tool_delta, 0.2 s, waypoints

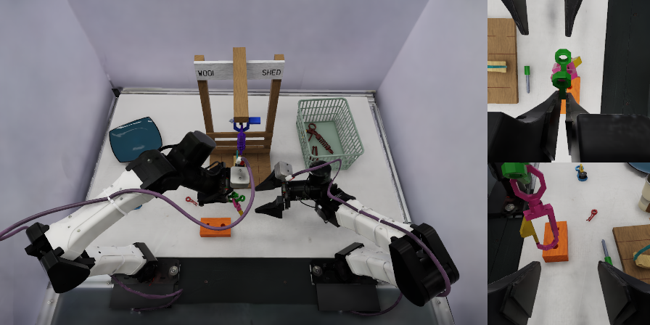R 54 794 347, -99 15 1, 2 7 100, 64. L -40 711 312, 70 71 2, 4 -1 -100, 5. Camera 956, 1 86 51, 100 -1 0

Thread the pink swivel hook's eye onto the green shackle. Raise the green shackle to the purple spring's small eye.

R420566544496495496501 L501500500500501500495
